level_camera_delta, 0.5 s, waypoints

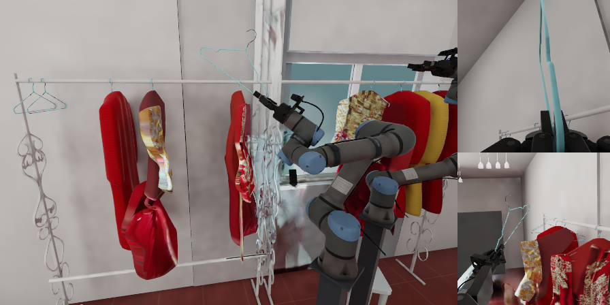R 918 -118 1133, -99 -14 1, 1 3 100, 87. L 122 20 959, -74 -53 41, 42 12 90, 5. Camera 1781, 0 28 96, 100 0 0

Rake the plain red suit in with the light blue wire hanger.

R500500500500500500500 L442481491500498495495
